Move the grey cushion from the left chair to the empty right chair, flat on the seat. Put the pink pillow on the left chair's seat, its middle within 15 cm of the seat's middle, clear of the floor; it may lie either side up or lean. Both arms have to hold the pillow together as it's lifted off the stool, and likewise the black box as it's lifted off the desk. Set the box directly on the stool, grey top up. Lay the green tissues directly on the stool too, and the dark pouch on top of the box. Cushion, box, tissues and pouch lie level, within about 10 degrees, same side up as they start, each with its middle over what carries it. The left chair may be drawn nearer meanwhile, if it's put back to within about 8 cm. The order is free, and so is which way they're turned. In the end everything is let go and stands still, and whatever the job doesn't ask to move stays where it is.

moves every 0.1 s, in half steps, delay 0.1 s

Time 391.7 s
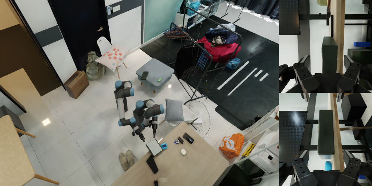C553 R537984441493500400500600500070 L507984428557500418500600500070

L506502502
L506500502
L506500502
L505502503
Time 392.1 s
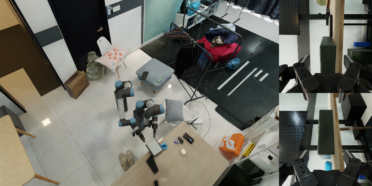C553 R537984441493500400500600500070 L507985427557500418500600500070

L505502503
hold
hold
hold
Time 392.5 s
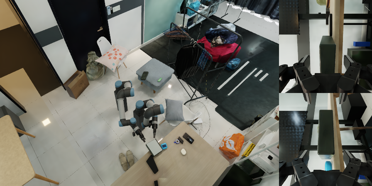C553 R537984441493500400500600500070 L508985428558500418500600500070

hold
R499500487 L506500490
R499500476 L513500480
R497500467 L519500474
R498500470 L517502477
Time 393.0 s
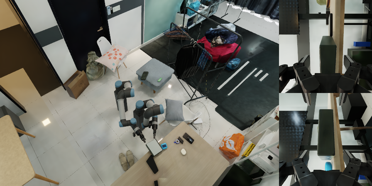C553 R537984439493500400500600500070 L509985426558500418500600500070

R496502473 L516502479
R496502476 L513504480
R496502476 L513504480
R497502479 L511504483
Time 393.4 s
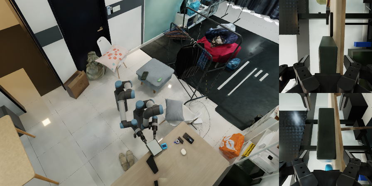C553 R537984434493500400500600500070 L512985422558500418500600500070

R497502482 L511502486
R496502483 L510502488
R498502485 L507502488
R497502486 L506504490
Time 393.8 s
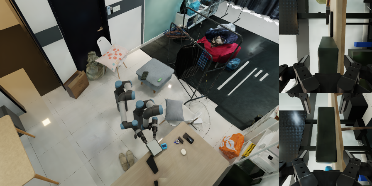C553 R537984431493500400500600500070 L514985419558500418500600500070

R498502489 L506504490
R496502488 L506504490
R498502489 L505502492
R498502489 L504502493
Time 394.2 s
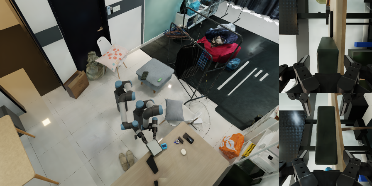C553 R536984429493500400500600500070 L515985418558500418500600500070

R498502489 L506502494
R496502491 L504504493
R498502492 L504502493
R497502493 L504502493
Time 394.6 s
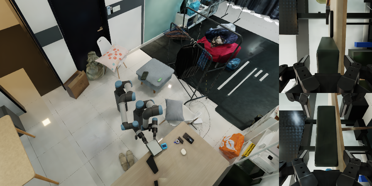C553 R536984428493500400500600500070 L516985417558500418500600500070

R498502492 L504502493
R497502493 L503504495
R498502492 L503504495
R497502493 L503502495
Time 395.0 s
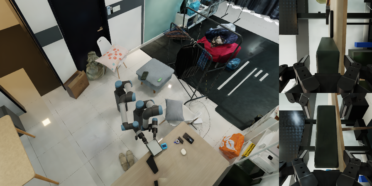C553 R536984427493500400500600500070 L516985416558500418500600500070

R498502492 L503502495
R497502493 L503502495
R498502492 L503504495
R497502493 L504502493
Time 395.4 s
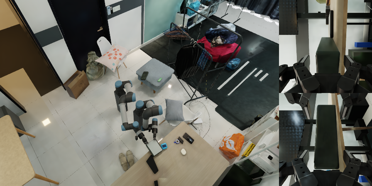C553 R536984426493500400500600500070 L517985415558500418500600500070

R497502493 L503502495
R498502496 L504502498
R498502496
hold
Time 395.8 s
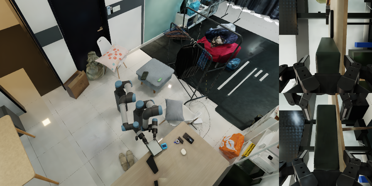C553 R536984425493500400500600500070 L517985414558500418500600500070

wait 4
R500502500502500501460 L500500500501500498460
R500502500502500501460 L500500500501500498460
R500500500500500500460 L500500500500500500460
R500498500500500500460 L500500500500500500460
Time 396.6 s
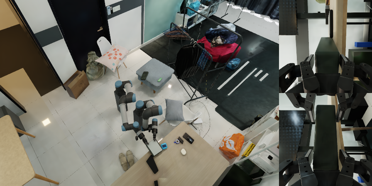C553 R536985425493500400500600500048 L517985414558500418500600500047

R500500500500500500460 L500500500500500500460
R499500502500500500460 L500500500500500500460
R499500502500500500460 L500498500500500500460
hold
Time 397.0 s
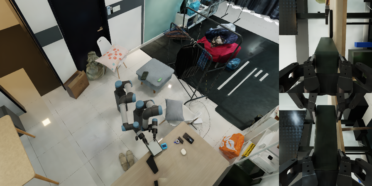C553 R536985425493500400500600500042 L517986414558500418500600500042

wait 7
R500494500 L499494502
R499490502 L499488502
R498478503 L498478503
R498472503 L498470503
R499476502 L498474503
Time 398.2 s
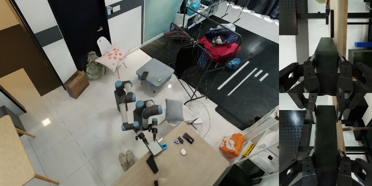C553 R536982425493501400500600501042 L517983415558500418500600500042

R499476502 L496474502
R498472503 L496470502
R498462503 L498462503
R498470503 L496468502
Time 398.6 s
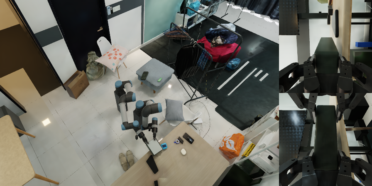C553 R536978426493501400500600501042 L517980415558500418500600500042

R496470502 L496468502
R496468502 L495468504
R496462502 L495460504
R498462503 L495460504
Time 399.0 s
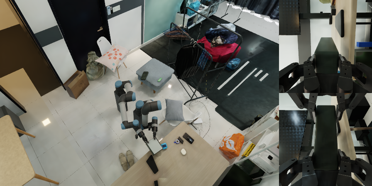C553 R535973426493501400500600501042 L517974416558500418500600500042

R499474502 L496472502
R498474503 L496472502
R498470503 L496470502
R498462503 L495460504
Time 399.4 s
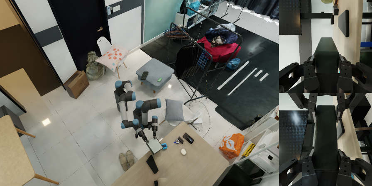C553 R535969427493501400500600501042 L516970416558500418500600500042

R496462502 L495460504
R496472502 L495472504
R496472502 L496470502
R498470503 L495468504
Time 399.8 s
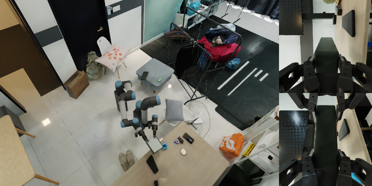C553 R535964428493501400500600501042 L516965417557500418500600500042

R498462503 L495462504
R498464503 L495462504
R499474502 L496472502
R499486502 L496484502
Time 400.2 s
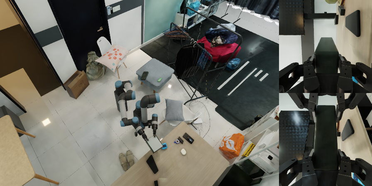C553 R534958428493501400500600501042 L516959418558500418500600500042

R500494500 L497492501
R500496500 L497494501
R500496500 L497494501
L497494501
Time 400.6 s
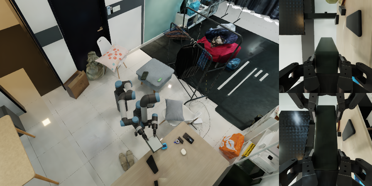C553 R534957428493501400500600501042 L516959418558500418500600500042

L498496499
hold
hold
hold
